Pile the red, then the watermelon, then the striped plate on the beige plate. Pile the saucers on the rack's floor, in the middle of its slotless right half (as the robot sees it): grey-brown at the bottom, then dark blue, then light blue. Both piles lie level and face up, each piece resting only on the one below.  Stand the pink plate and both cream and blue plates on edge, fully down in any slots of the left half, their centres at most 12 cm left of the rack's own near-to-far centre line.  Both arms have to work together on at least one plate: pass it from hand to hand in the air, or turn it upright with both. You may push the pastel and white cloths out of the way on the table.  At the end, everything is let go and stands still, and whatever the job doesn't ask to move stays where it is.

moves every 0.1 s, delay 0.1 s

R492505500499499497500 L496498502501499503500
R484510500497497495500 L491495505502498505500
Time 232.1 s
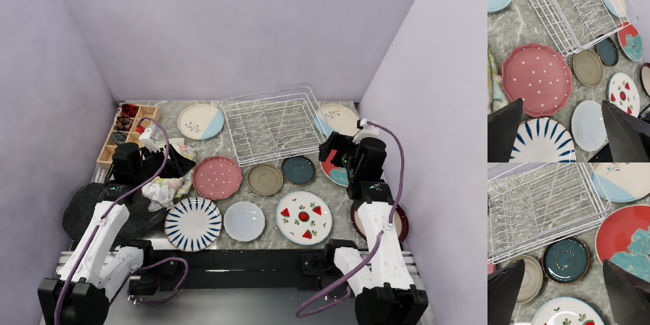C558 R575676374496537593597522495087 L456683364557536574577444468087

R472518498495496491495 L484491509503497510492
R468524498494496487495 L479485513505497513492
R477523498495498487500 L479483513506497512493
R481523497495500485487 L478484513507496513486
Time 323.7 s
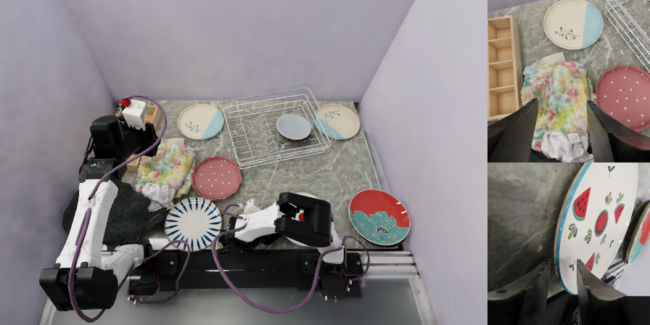C558 R538734326555561557558423527030 L431670378523543587597500475054

R493503506501497503500
R493503505501497503500
R493503505502497503492
R494503504502498503492
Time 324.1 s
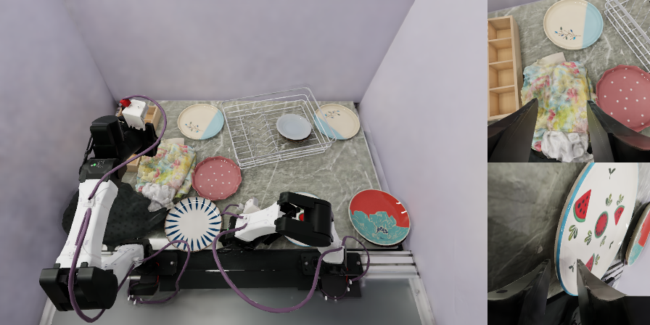C558 R538734326554562558557423529030 L431670378523543587597500475054

R495502503502499502493
R498500502
hold
hold
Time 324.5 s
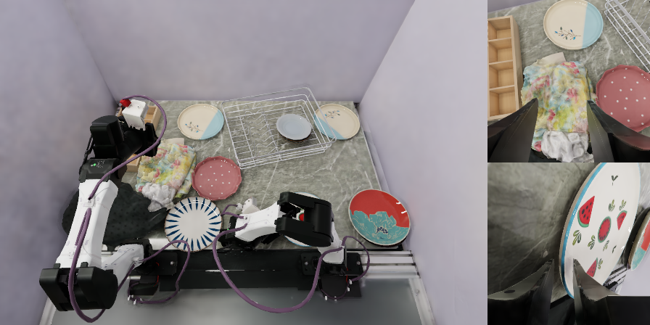C558 R536735327552562559559424528022 L431670378523543587597500475054

R500500500500500500493
R500500500500500500493
R501500499500500499495
R502499499
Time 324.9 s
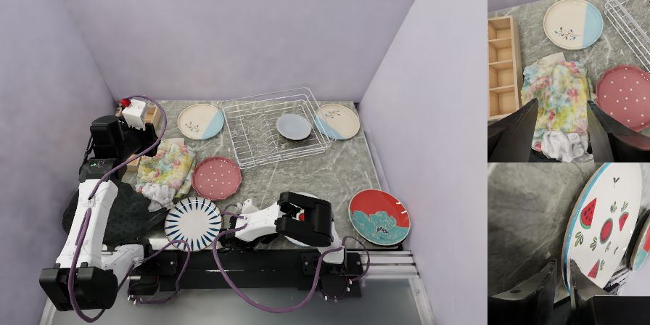C558 R536735328551562560559425528016 L431670378523543587597500475054

R503498499
R503498500
R503498499499500498484
R502498499500500498484
R502499499499500499492
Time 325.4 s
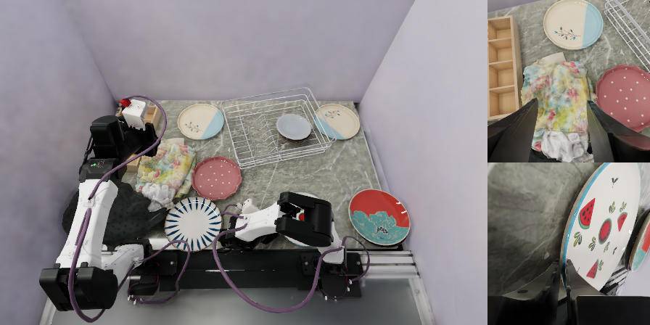C558 R536735328551562560559424528008 L431670378523543587597500475054

R501501499499501500494
R501501499499501500494
R500501498499501500494
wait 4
R500498499
R500495499
R499488501
R498481503
R495473509
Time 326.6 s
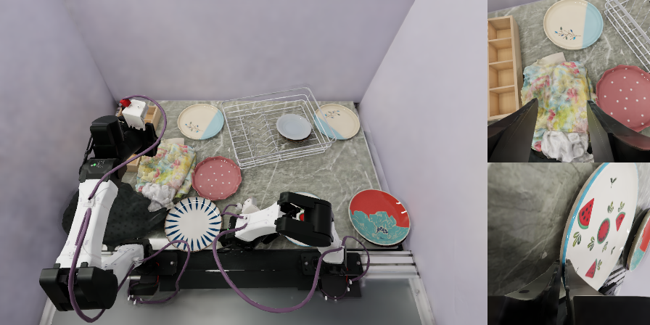C558 R536734328552561560558423528007 L431670378523543587597500475054

R493466515
R501463523499499499494
R512461528497497495494
R532453532495498490494
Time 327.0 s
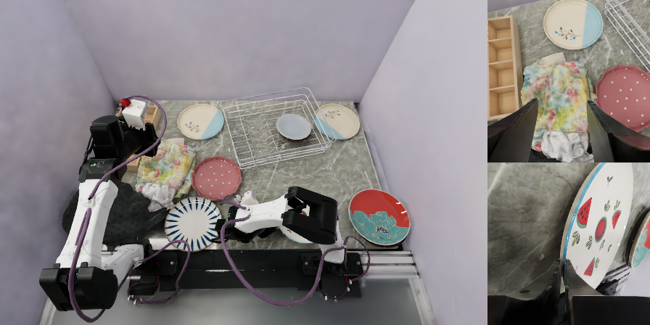C558 R534730331551565556564428525007 L431670378523543587597500475054

R545446534493498487494
R557441531493500485494
R548451520494497485494
R553452515494498483494
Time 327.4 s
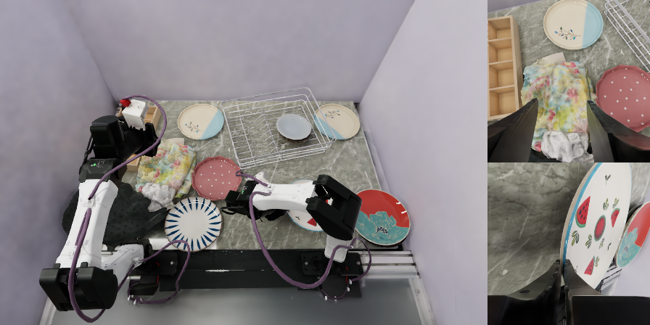C558 R543720341554569548569431523007 L431670378523543587597500475054

R553460511495499483494
R559463512497502484494
R563464510498505485494
R564469506499504484494
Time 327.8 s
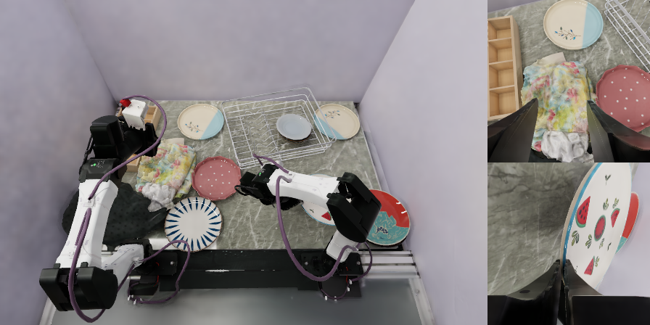C558 R554712344559570539569430520007 L431670378523543587597500475054

R563472504500504484494
R563476504501503484494
R563478504503502484494
R562479504504501485494
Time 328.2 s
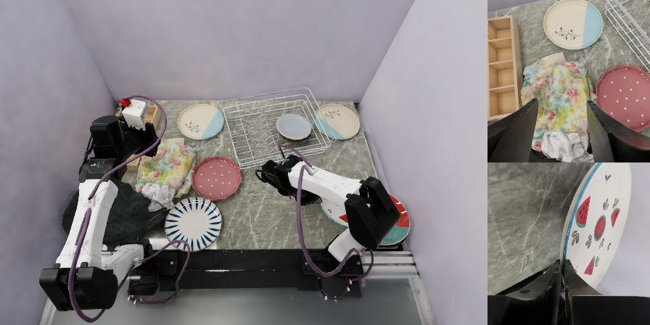C558 R570709343566570529570430512007 L431670378523543587597500475054

R560482505506500486494
R558484505506500487494
R558486505507500487494
R556486504507501487494
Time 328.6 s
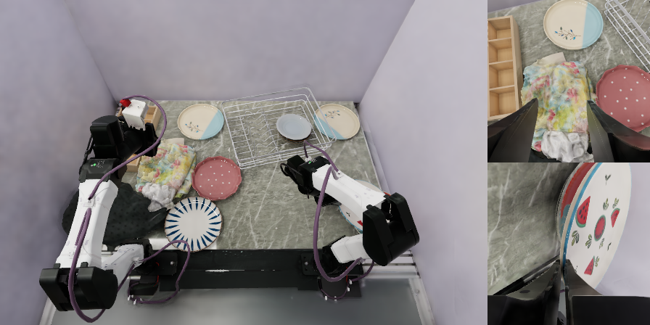C558 R585709341568569523571429503007 L431670378523543587597500475054

R542485507506498486494
R538485508505498486494
R535486509505498485494
R535488507505500486494
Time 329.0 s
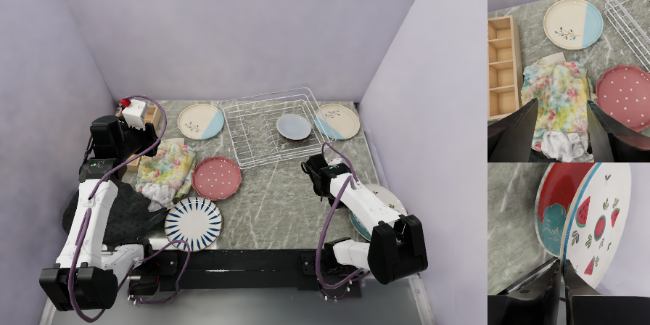C558 R596710339569569521571430497007 L431670378523543587597500475054

R529491506505500486494
R520494509504498486494
R514496511504497486494
R514494511504497486494
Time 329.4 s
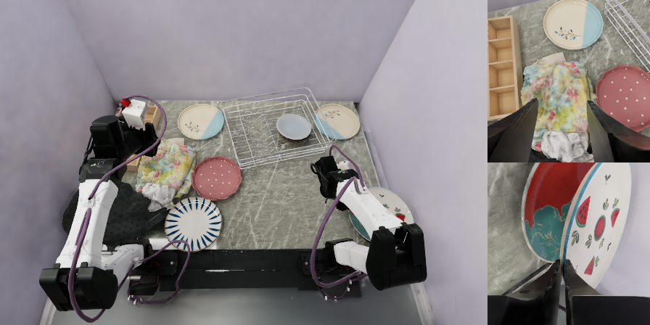C558 R601713338570569520571430495007 L431670378523543587597500475054

R514493510504498486494
R514494509503498486494
R514494509503499486494
R514495509503499486494
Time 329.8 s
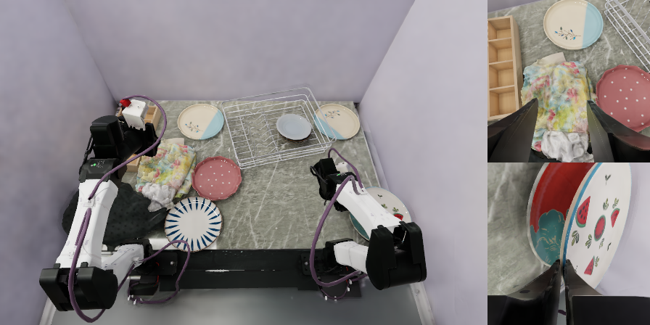C558 R601715338569569521571430495007 L431670378523543587597500475054

R514494508503499486494
R514491508504499486494
R514488508503499486494
R514485508503499486494
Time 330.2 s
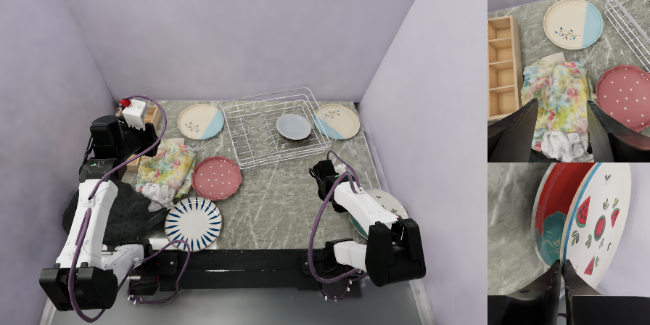C558 R600718338569569521571430496007 L431670378523543587597500475054

R514485508503499486494
R514485508503499486494
R514485508503499486494
R514485506503499486494
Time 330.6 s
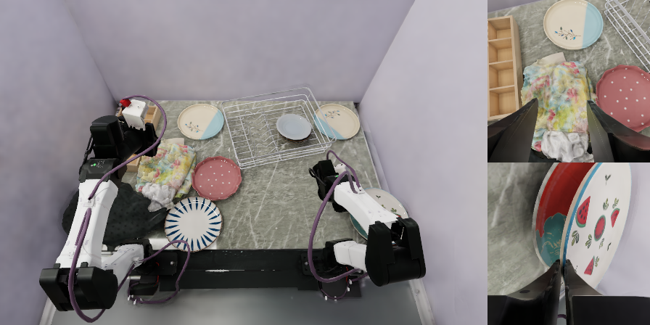C558 R601718339570568522571429496007 L431670378523543587597500475054

R513486504502500487494
R512487502502501489494
R509489501502501491494
R507491500502501493494
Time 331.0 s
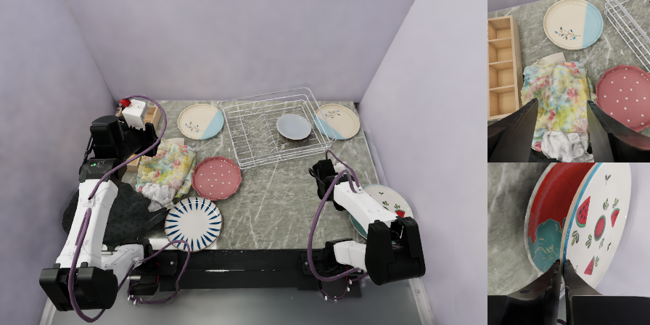C558 R602716341573564523566425496007 L431670378523543587597500475054

R505493499501501495494
R503496499501501497494
R501498499
hold
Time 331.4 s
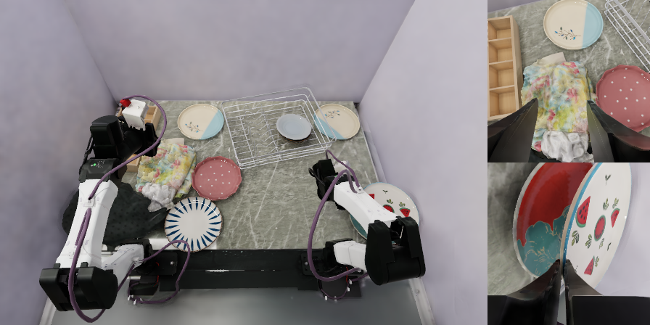C558 R604714341577559524562422495007 L431670378523543587597500475054

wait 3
R499507500
R498513500500500502494
R498519501
R497521503501500503494
